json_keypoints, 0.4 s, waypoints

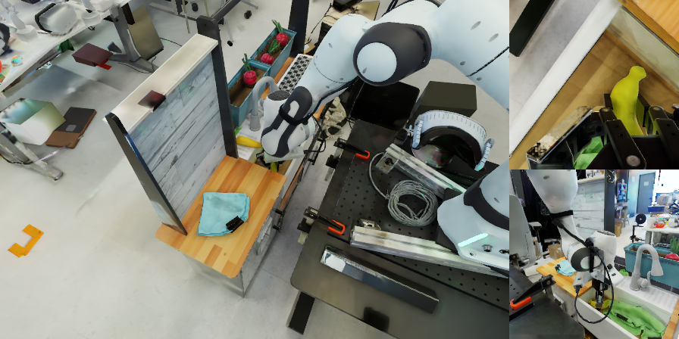R 559 -97 -71, -6 10 -99, 75 66 2, 27. Camera 323 494 854, 27 -49 -83, -88 -48 0
{"arm": {"points": [566.4, -109.2, 47.9, 541.5, -112.4, -71.7, 576.7, -81.7, -70.8]}}

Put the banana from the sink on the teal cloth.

{"arm": {"points": [544.3, -105.5, 175.3, 531.3, -102.1, 55.6, 547.8, -90.4, 55.9]}}
